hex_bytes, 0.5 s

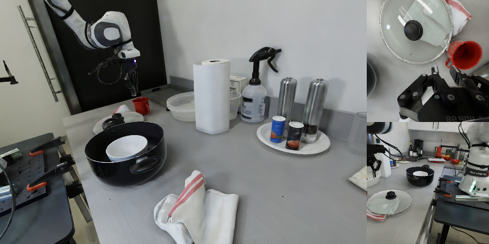R -264 239 880, 2 100 2, 10 -3 99, 33. Camera 387, -4 43 90, 100 9 0

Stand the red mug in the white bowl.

8398E289F7FD8087FF9F0
